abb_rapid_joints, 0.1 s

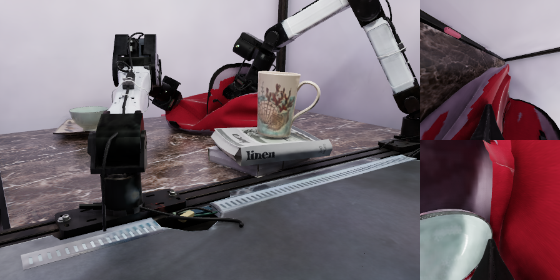R joints 36 118 89 -32 7 -75, 435 -142 71, 46 16 -87, 84 22 49, 0. L joints -27 159 138 -5 32 -57, 596 -1 82, 44 -82 -37, -11 -46 88, 0. Camera -552 563 269, 83 -49 -25, -51 -86 -1
T_ROB_R: MoveAbsJ [36.0,118.0,89.3,-32.2,7.0,-74.7], vmax, fine, tool0;
T_ROB_R: g_MoveTo 0.0;
T_ROB_L: MoveAbsJ [-27.2,159.2,138.2,-4.7,32.0,-56.8], vmax, fine, tool0;
T_ROB_L: g_MoveTo 0.0;

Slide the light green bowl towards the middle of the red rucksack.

T_ROB_R: MoveAbsJ [35.9,119.1,88.6,-30.6,8.3,-76.1], vmax, fine, tool0;
T_ROB_L: MoveAbsJ [-27.5,159.5,138.2,-5.3,31.1,-56.7], vmax, fine, tool0;
